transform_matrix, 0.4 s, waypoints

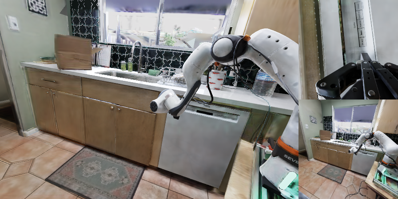R 602 -284 -144, -5 -97 -24, 2 24 -97, 0. Camera 179 633 247, 60 -73 -34, -75 -66 10
matrix: -0.999 0.017 -0.049 0.602 0.052 0.243 -0.969 -0.284 -0.005 -0.970 -0.244 -0.144; gripper: 0.000

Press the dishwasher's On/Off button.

matrix: -0.999 0.007 -0.042 0.607 0.042 0.266 -0.963 -0.287 0.005 -0.964 -0.266 -0.148
